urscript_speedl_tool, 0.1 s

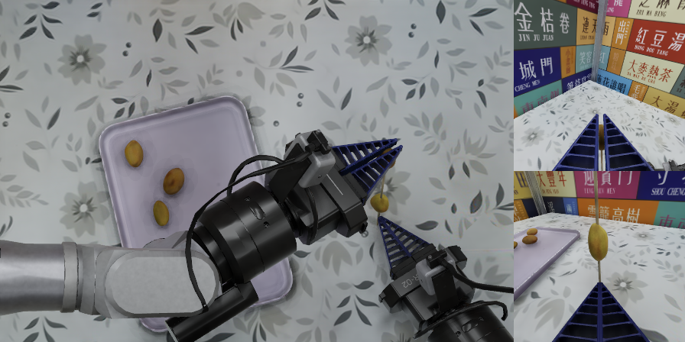R 170 1102 219, -52 20 83, 85 0 53, 2. L 151 888 262, 84 9 54, 54 -17 -82, 8. Camera 1151, 0 97 26, 100 0 0

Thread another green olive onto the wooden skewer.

speedl(in_tool([-0.017, -0.004, 0.006, 0.00, 0.00, 0.00]), a=5) # right
rq_move(255) # right
speedl(in_tool([-0.022, -0.004, 0.002, -0.04, 0.01, 0.05]), a=5) # left
rq_move(238) # left
